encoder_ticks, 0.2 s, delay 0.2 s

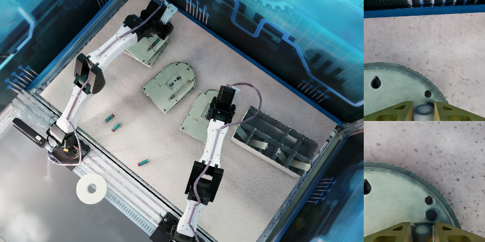R joints 21 129 102 -35 5 9, 516 -124 51, 47 9 -88, 19 -98 0, 13. L joints -3 145 137 -44 0 0, 633 271 107, 61 -3 -79, -5 -100 -1, 13. Camera 138 -195 1281, 17 13 -98, 62 -79 0
2286,3520,3210,1651,2109,2149,13,2016,3695,3602,1544,2051,2049,13

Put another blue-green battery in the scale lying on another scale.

2286,3518,3203,1629,2106,2151,0,2016,3708,3585,1547,2050,2049,0
